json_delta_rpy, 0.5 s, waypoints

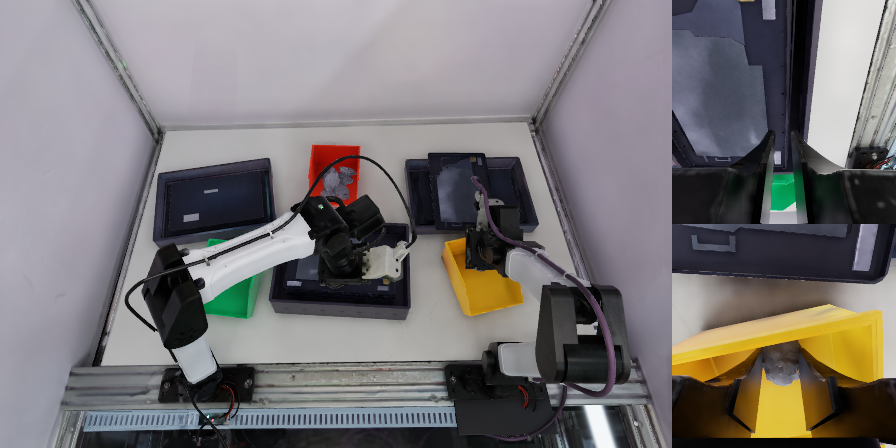R 282 -314 23, 55 1 -84, 2 -100 0, 34. L 182 23 141, -1 -21 -98, -100 9 -1, 15. Camera -174 -1 953, 52 3 -85, -1 -100 -3

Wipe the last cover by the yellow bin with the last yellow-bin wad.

{"right": {"position": {"x": -6.5, "y": -2.0, "z": 74.4}, "rotation": {"roll": -0.3, "pitch": -1.0, "yaw": -1.7}, "grip": 0.13}, "left": {"position": {"x": 27.6, "y": 127.1, "z": 30.7}, "rotation": {"roll": -4.0, "pitch": -1.2, "yaw": 40.4}, "grip": 0.52}}
